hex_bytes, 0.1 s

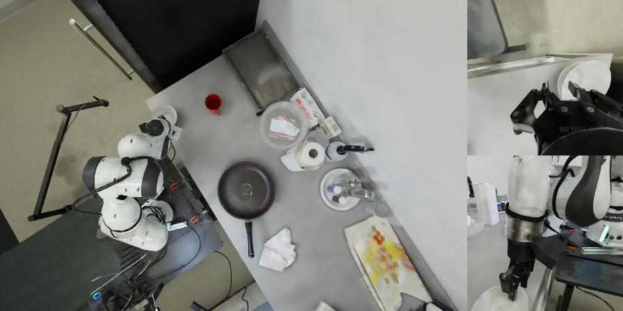R -338 1373 247, -8 98 18, -39 -19 90, 53. Camera 1433, 1 100 7, 100 -1 0

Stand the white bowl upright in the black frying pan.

800800800800800800665
